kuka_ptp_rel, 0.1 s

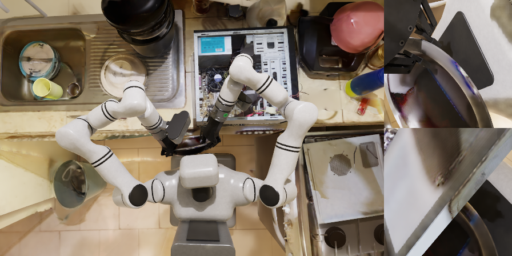R joints 91 71 -131 -62 -31 -107 303, 154 -12 197, -67 34 -67, -70 -60 40, 20. L joints -84 -54 117 91 36 107 -145, 131 103 190, -45 -21 -87, -84 41 34, 3. Camera 151 -2 1083, 8 4 -100, -2 -100 -4

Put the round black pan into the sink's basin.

R: PTP_REL {A1 0.14, A2 -0.06, A3 0.01, A4 0.54, A5 0.03, A6 -0.36, A7 -0.12}
R: GRIP(21.5)
L: GRIP(0.0)
